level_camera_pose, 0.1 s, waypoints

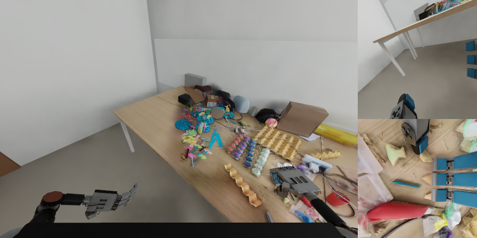R 577 720 314, 14 99 -4, -53 4 -85, 20, tips -98 -67 135, -93 -102 130, -66 -115 124, -40 -130 120. L -432 822 333, -28 37 88, 96 5 28, 144, tips -104 36 147, -157 205 127, -127 221 126, -94 234 127. Base. Camera 729, 0 58 81, 100 0 0
R644680329514599496447504415020t500500500i500500500m500500500r500500500 L392705333472537588596505528144t500500500i500500500m500500500r500500500 B500500500

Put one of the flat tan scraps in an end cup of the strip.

R644676329513599496447503415020
